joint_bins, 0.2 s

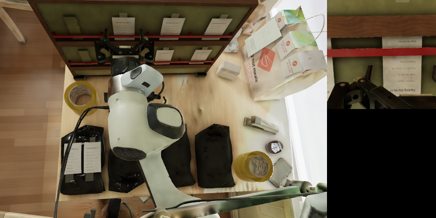R joints 24 97 83 -90 -159 166 66, 829 -25 337, 95 22 -21, -22 97 1, 88. Camera 469 -108 899, 28 -9 -96, 14 -98 13

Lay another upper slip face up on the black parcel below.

128 128 128 128 128 128 128 255
